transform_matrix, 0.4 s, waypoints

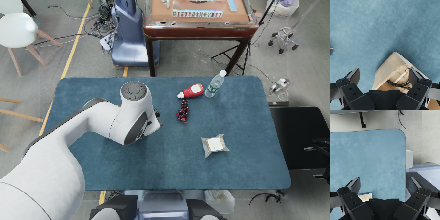R 321 -562 299, -3 0 -100, -100 0 3, 85. L 455 87 203, 1 2 -100, -58 81 2, 85. Camera 257 -14 874, 38 2 -92, 6 -100 1
right matrix: -0.004 -0.999 -0.034 0.321 -1.000 0.004 0.001 -0.562 -0.001 0.034 -0.999 0.299; gripper: 0.085
left matrix: -0.815 -0.579 0.007 0.455 -0.579 0.815 0.025 0.087 -0.020 0.017 -1.000 0.203; gripper: 0.085

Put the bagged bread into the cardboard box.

left matrix: -0.417 -0.909 0.005 0.443 -0.909 0.417 0.003 -0.081 -0.005 -0.003 -1.000 0.158
